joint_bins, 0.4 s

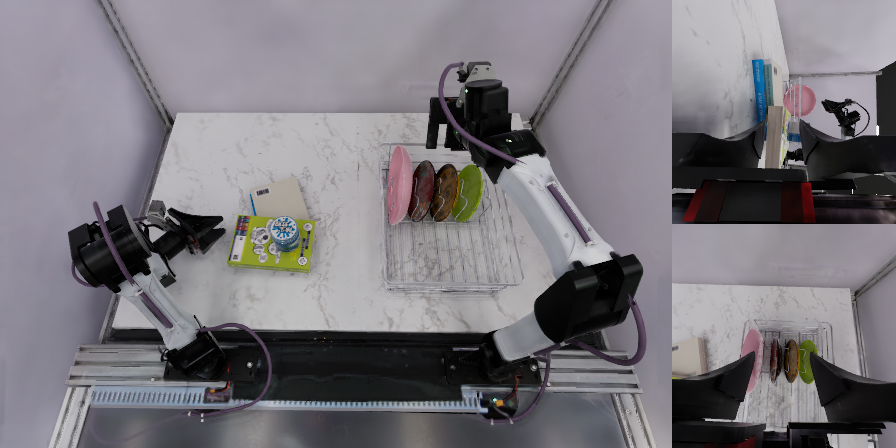R joints 15 87 86 -31 13 7, 431 -214 290, 86 3 -51, 3 -100 -1, 84. L joints 37 112 26 63 74 -61, 320 331 80, 78 -62 -11, 3 -14 99, 53. Camera -172 16 928, 51 2 -86, 1 -100 -2

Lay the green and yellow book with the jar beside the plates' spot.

128 128 128 128 128 128 255 130 141 123 140 132 123 157
